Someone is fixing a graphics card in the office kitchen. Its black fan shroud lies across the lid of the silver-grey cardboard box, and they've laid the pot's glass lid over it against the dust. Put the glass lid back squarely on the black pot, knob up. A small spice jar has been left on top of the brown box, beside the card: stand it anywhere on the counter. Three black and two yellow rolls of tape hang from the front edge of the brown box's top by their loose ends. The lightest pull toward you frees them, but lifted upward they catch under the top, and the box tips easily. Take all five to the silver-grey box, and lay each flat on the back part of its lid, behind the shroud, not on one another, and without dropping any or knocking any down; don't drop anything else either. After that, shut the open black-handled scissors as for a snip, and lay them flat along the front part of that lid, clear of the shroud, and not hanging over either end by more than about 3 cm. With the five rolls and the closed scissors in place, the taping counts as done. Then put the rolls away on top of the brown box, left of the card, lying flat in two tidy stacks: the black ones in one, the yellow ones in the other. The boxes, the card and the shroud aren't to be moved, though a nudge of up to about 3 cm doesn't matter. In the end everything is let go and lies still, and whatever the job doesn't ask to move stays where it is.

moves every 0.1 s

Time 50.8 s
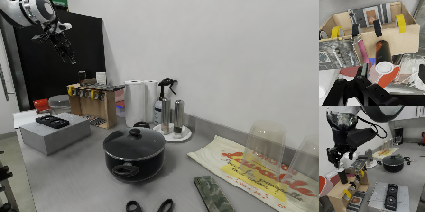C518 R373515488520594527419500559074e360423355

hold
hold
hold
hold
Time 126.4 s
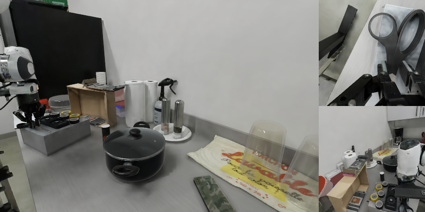C518 R358584417500600500532500595021e371425355

hold
hold
hold
hold
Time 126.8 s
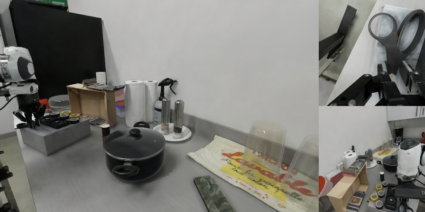C518 R358584417500600500532500595021e371426355

R500500499500500500514
R500500499500500500509
R500495498500496499509
R500489497500492499500
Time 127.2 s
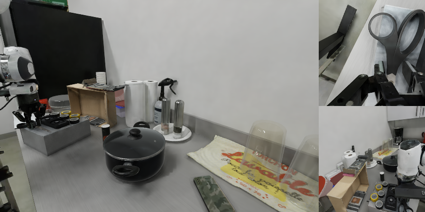C518 R358584417500600500532500595030e371426355

R500484496500488498500
R500479495500486498500
R503468498501477496500
R505459500501470494500
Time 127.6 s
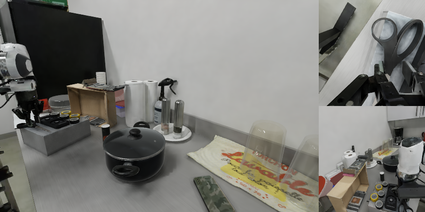C518 R356579419500600503515497599030e370423352

R508460518501458491511
R508464535501450489511
R508471552501444487520
R507477565501442487511
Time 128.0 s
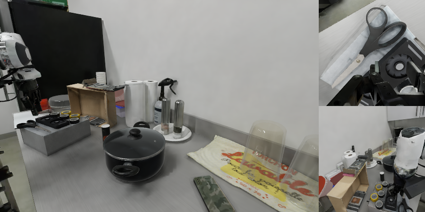C518 R357569430507599509465494594046e368421349

R507484571501442488521
R505491574500442489512
R504510560499454492514
R504527546498466494505
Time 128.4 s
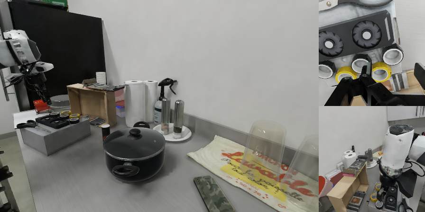C518 R358565447511598518425497566063e371424353

R503535528498480497500e513532534
R503537516497489498500e507528529
R502530511498494499500
R501522510499496499500
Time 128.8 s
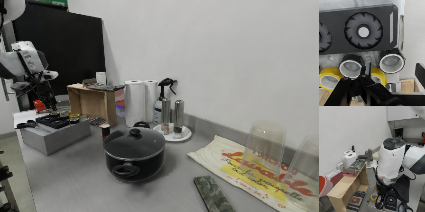C518 R358576452510598517415500553066e374433362

R502517509
R503516509
R503516508
R502516507
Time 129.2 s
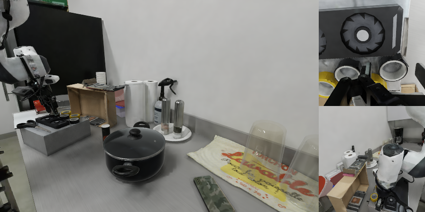C518 R358581452510598517414500551066e374436365

R501511507
R501506507
R502502508
R503499507
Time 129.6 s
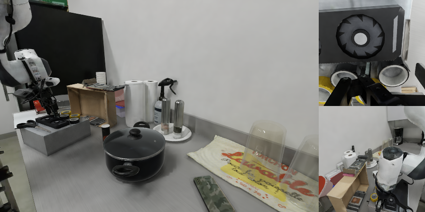C518 R358584453510598517414500551066e375438367

R502499506
R502500503
hold
hold
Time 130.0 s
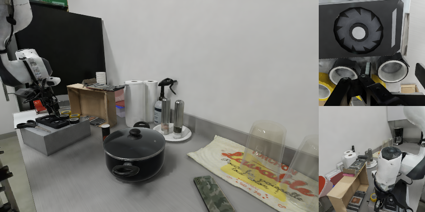C518 R358583454510598518414500551066e375439367

hold
hold
hold
hold
R500500499500500500460
